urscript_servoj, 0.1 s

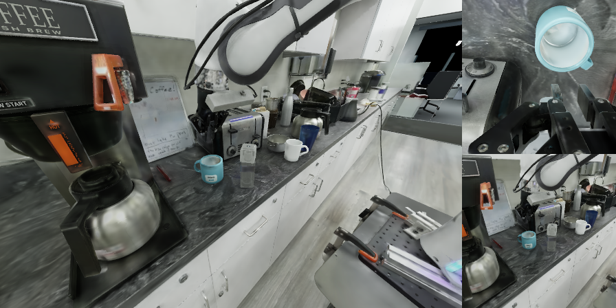R joints 25 21 13 -101 -16 135 38, 582 404 173, 27 3 -96, -14 99 0, 25. Camera 130 583 368, 75 -45 -49, -52 -85 -2
servoj([0.4366, 0.3664, 0.2252, -1.7562, -0.2875, 2.3525, 0.6570])
rq_move(184)

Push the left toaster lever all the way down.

servoj([0.3690, 0.2862, 0.2146, -1.8847, -0.2769, 2.4536, 0.5781])
rq_move(255)
